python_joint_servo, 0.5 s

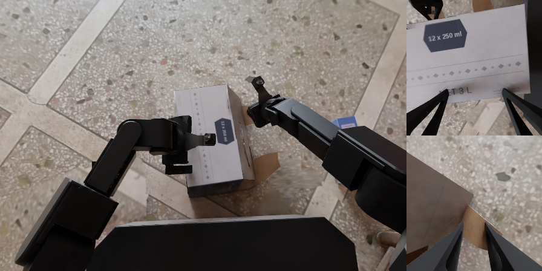R joints -43 16 82 -38 -68 3 26, 517 -149 62, 35 26 -90, 45 -89 -9, 39. L joints 26 -19 -39 74 21 -62 -60, 379 69 170, 0 -35 -94, -100 3 -2, 98. Camera 226 64 950, 23 -5 -97, -5 -100 4
right.servo_j([-0.757, 0.287, 1.434, -0.655, -1.185, 0.061, 0.461])
right.gripper.move(0.039)
left.servo_j([0.458, -0.324, -0.673, 1.298, 0.369, -1.078, -1.043])
left.gripper.move(0.098)

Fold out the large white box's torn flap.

right.servo_j([-0.730, 0.165, 1.456, -0.356, -1.173, 0.190, 0.373])
right.gripper.move(0.040)
left.servo_j([0.432, -0.327, -0.679, 1.319, 0.376, -1.068, -1.068])
left.gripper.move(0.100)
